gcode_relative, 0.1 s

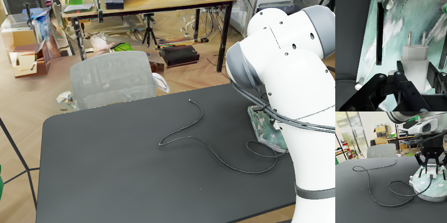R 549 -254 57, -1 0 -100, 3 -100 0, 38. Camera -161 362 822, 74 -15 -66, -20 -98 0

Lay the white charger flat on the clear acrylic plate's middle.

G91 G1 X0.0 Y0.1 Z-0.8 A0.0 B0.0 C0.0 S0.0
